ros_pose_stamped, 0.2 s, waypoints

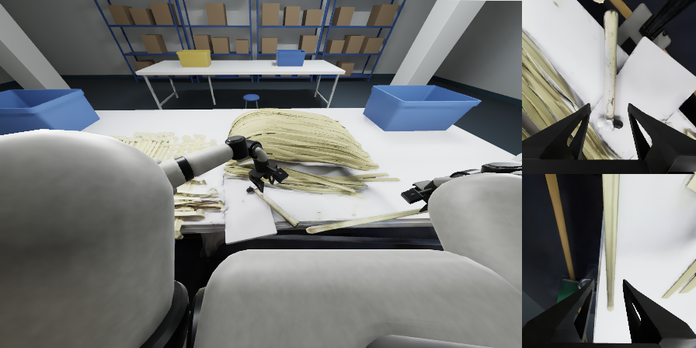R 389 -571 80, 1 -10 -100, 99 16 0, 44. L 460 37 112, -18 -19 -97, -71 70 0, 59. Base. Camera 66 62 586, 70 0 -71, 0 -100 0
right_pose: {position: {x: 0.3886, y: -0.5706, z: 0.0798}, orientation: {x: 0.647, y: 0.761, z: -0.032, w: 0.036}}
right_gripper: {position: 0.0443}
left_pose: {position: {x: 0.4597, y: 0.0366, z: 0.1119}, orientation: {x: 0.381, y: -0.915, z: 0.052, w: 0.119}}
left_gripper: {position: 0.0588}
base: {forward: 0.0000, left: 0.0000, turn_left: 0.000}

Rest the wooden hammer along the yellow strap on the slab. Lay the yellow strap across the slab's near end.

right_pose: {position: {x: 0.3942, y: -0.5780, z: 0.0604}, orientation: {x: 0.645, y: 0.762, z: -0.032, w: 0.043}}
right_gripper: {position: 0.0377}
left_pose: {position: {x: 0.4725, y: 0.0504, z: 0.0914}, orientation: {x: 0.384, y: -0.914, z: 0.053, w: 0.117}}
left_gripper: {position: 0.0597}
